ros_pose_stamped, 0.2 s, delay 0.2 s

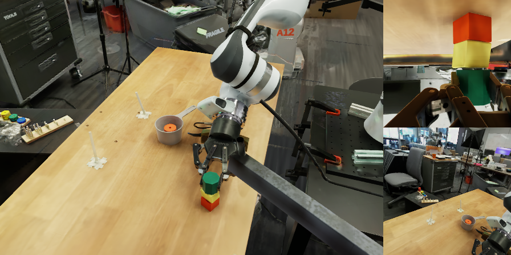R 411 330 76, -4 93 -37, -100 -4 1, 38. Camera 280 808 639, 27 -73 -62, -94 -35 0
pose: {position: {x: 0.4108, y: 0.3300, z: 0.0764}, orientation: {x: -0.595, y: 0.576, z: 0.407, w: 0.385}}
gripper: {position: 0.0379}

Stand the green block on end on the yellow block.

pose: {position: {x: 0.4121, y: 0.2986, z: 0.0932}, orientation: {x: -0.592, y: 0.579, z: 0.406, w: 0.387}}
gripper: {position: 0.0884}
